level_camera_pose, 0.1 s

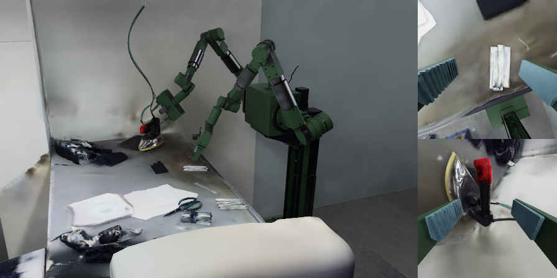R -277 602 2004, -66 64 39, -60 -76 24, 74. L -60 700 1706, -41 91 2, 3 0 100, 86. Camera 793, 0 34 94, 100 0 0
R431650751434564539440424524074 L485675676459591502503500600086

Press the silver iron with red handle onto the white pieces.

R431650751434564539440424524072
